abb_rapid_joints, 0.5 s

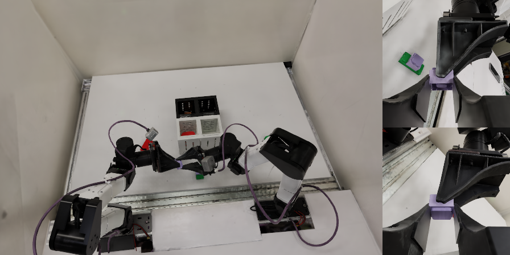R joints 46 102 30 72 -59 -44, 173 71 143, -27 96 0, 69 19 70, 31. L joints -15 66 17 30 65 -29, 182 91 144, 15 -98 -14, -66 -21 72, 32. Camera -184 49 966, 53 -3 -85, -10 -100 -2
T_ROB_R: MoveAbsJ [46.1,101.9,30.4,71.5,-59.2,-43.8], vmax, fine, tool0;
T_ROB_R: g_MoveTo 30.8;
T_ROB_L: MoveAbsJ [-14.7,65.8,16.7,29.7,64.9,-29.3], vmax, fine, tool0;
T_ROB_L: g_MoveTo 31.8;

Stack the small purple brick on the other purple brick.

T_ROB_R: MoveAbsJ [46.2,101.6,30.2,71.5,-59.0,-44.0], vmax, fine, tool0;
T_ROB_R: g_MoveTo 20.0;
T_ROB_L: MoveAbsJ [-14.6,65.9,17.2,29.0,65.5,-28.8], vmax, fine, tool0;
T_ROB_L: g_MoveTo 47.7;
